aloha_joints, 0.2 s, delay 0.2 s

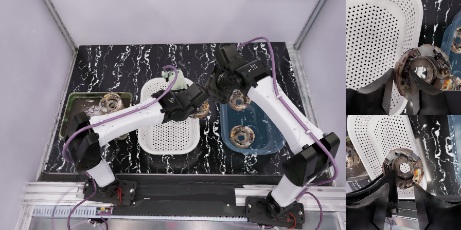R joints 37 99 103 -61 0 55, 315 -31 252, 43 31 -85, -21 -88 -43, 41. L joints -52 93 77 -44 -37 -65, 302 49 185, 72 6 -69, 31 -92 25, 27. Camera -161 -2 973, 47 10 -88, 13 -99 -4
[-0.903, 1.625, 1.351, -0.771, -0.644, -1.142, 0.31, 0.641, 1.731, 1.794, -1.072, 0.004, 0.963, 0.48]

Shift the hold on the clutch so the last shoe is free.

[-0.912, 1.631, 1.381, -0.764, -0.715, -1.165, 0.00, 0.647, 1.738, 1.734, -1.096, 0.062, 0.964, 0.48]
